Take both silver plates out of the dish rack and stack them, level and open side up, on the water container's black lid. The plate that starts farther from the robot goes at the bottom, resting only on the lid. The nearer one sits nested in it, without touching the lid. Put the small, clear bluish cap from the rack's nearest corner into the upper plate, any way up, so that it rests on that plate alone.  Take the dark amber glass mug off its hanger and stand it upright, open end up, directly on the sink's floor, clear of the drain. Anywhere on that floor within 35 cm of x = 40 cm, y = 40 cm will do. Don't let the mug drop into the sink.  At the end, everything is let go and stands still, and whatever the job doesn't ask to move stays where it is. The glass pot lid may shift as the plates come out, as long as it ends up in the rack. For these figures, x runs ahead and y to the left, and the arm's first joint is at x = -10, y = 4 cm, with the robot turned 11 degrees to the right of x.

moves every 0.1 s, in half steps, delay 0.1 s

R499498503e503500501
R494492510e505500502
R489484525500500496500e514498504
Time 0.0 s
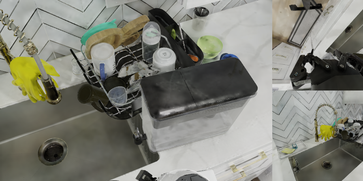C555 R517679295497596528417482552088e468578176

R479472541499502494500e522498506
R473458559499504489500e531496510
R467448573499506487500e539496517
R463442585503508485500e546496525
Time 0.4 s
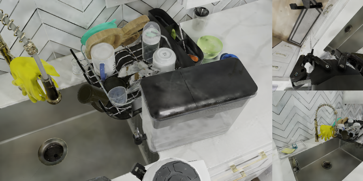C555 R513676300500596528416485552088e470578176

R457436595505510484500e547494531
R450430603508512482500e547494540
R444424609510512481500e544496546
R437418613514514481500e541496553
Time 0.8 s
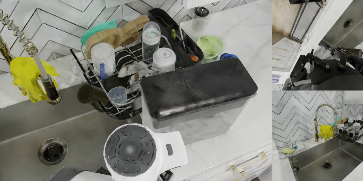C555 R504666313510595531417490554088e476578178

R431414614519514480500e534496557
R427412612522516481500e528498558
R422410607525516484500e521498559
R421410601526516485500e514498558
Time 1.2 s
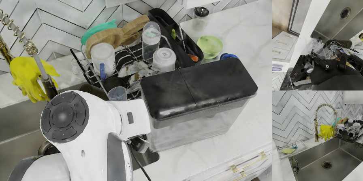C555 R492654328520589541418492557088e481577184

R422410594527516487500e508500555
R426414585528514489500e501500552
R433420574527514492500e499500547
R443432562524512494500e496500541
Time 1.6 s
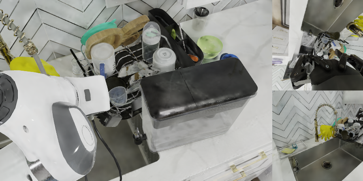C555 R478641341527581552421488560088e483577190

R458444548520510495500e496500534
R477460536514508497500e496500525
R492476523507508496500e496500518
R503486514503506496500
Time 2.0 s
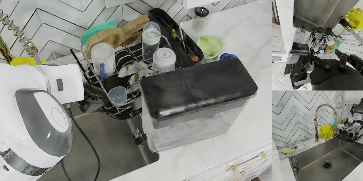C555 R470634347529575559422482560088e483577194

R508490510501506497500
R509492509
R508492507
R507494508
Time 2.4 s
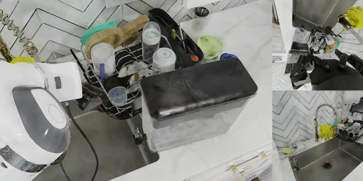C555 R470633348530575559423482561088e483577195

R504494507
R503496505
hold
hold
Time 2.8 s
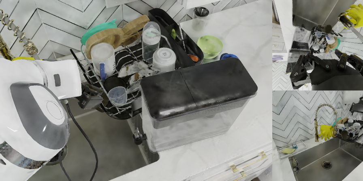C555 R471633349532574559424483562088e483577195

hold
hold
hold
R507510517501510511460
R515520535502522520460
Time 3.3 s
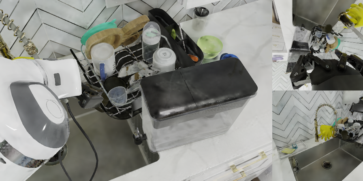C555 R471633349532574559425482563084e482577197

R520530553502530529463
R519536567501534534473
R515538576502536536483
R515536581503538537493
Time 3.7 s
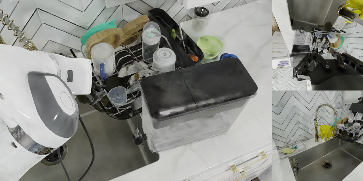C555 R475636354532578554437474573051e479578202

R516542587504538537500
R520546590504538537500
R526556591505536534500
R528562592504536532500
